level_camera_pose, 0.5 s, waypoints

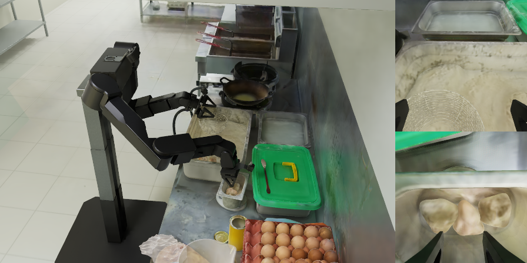R 154 1152 1288, 16 99 -5, -30 0 -95, 38. L 84 1082 1778, 92 37 -12, -13 2 -99, 99. Camera 1284, 0 56 83, 100 0 0
R539788572516599495470500405038 L521770695592537488487502401099

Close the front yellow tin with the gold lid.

R524778552553582481468499405062
